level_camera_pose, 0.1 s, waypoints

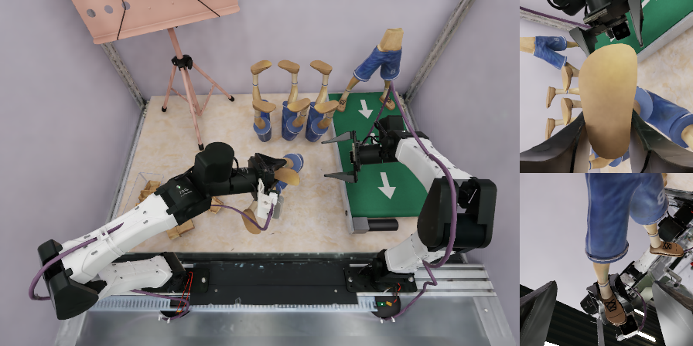R 171 650 415, -92 36 15, 9 58 -81, 92. L 33 558 328, 94 27 22, -12 84 -53, 30. Camera 860, -3 87 50, 100 4 0
R543663354408536515509558419092 L508640332594527522488584447030

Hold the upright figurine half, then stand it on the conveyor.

R543663354408537514510558419092 L508633332595520524494587452000
